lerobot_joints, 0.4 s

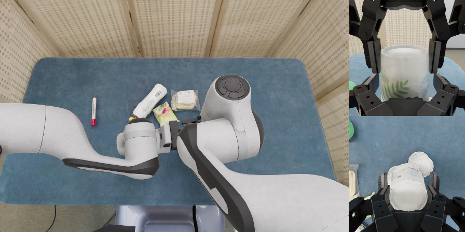R joints 10 -4 6 -142 1 137 50, 448 -118 183, 0 0 -100, -98 -19 0, 56. L joints 44 57 -66 -133 -100 149 134, 449 -135 142, 19 -97 -12, -98 -19 0, 85. Camera 236 -17 862, 37 3 -93, 7 -100 0
{"right_j1.pos": 10.4, "right_j2.pos": -4.3, "right_j3.pos": 6.3, "right_j4.pos": -141.7, "right_j5.pos": 1.0, "right_j6.pos": 137.3, "right_j7.pos": 49.9, "right_grip.pos": 66, "left_j1.pos": 43.5, "left_j2.pos": 57.2, "left_j3.pos": -65.8, "left_j4.pos": -132.8, "left_j5.pos": -100.5, "left_j6.pos": 148.8, "left_j7.pos": 133.6, "left_grip.pos": 100}

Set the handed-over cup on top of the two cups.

{"right_j1.pos": 10.4, "right_j2.pos": -4.4, "right_j3.pos": 6.3, "right_j4.pos": -141.7, "right_j5.pos": 1.0, "right_j6.pos": 137.2, "right_j7.pos": 49.9, "right_grip.pos": 66, "left_j1.pos": 43.6, "left_j2.pos": 57.2, "left_j3.pos": -66.0, "left_j4.pos": -132.9, "left_j5.pos": -100.5, "left_j6.pos": 148.8, "left_j7.pos": 133.6, "left_grip.pos": 75}
